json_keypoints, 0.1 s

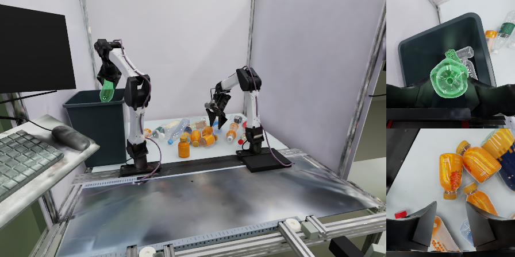R 239 -151 111, -36 56 -75, 84 54 -1, 61. L 252 432 393, 76 8 -64, -19 -92 -34, 54. Camera -994 251 608, 91 -19 -37, -22 -98 -2
{"right": {"points": [283.0, -218.1, 200.5, 205.3, -173.2, 111.1, 273.2, -129.7, 110.4]}, "left": {"points": [160.7, 421.9, 470.8, 244.7, 397.7, 380.7, 259.1, 465.7, 406.2]}}

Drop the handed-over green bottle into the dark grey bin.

{"right": {"points": [282.9, -218.1, 200.3, 205.1, -173.3, 111.0, 273.2, -129.7, 110.2]}, "left": {"points": [164.0, 431.2, 461.0, 246.7, 426.4, 372.6, 253.4, 457.6, 383.6]}}
